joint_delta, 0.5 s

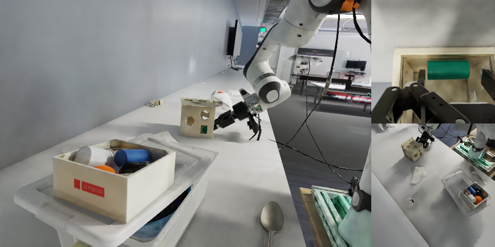R joints -20 19 -32 -129 99 126 -135, 485 -376 39, 81 12 -57, -14 99 1, 76. Camera 354 611 341, 24 -93 -29, -96 -27 7

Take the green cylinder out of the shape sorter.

R505526509524514510503501
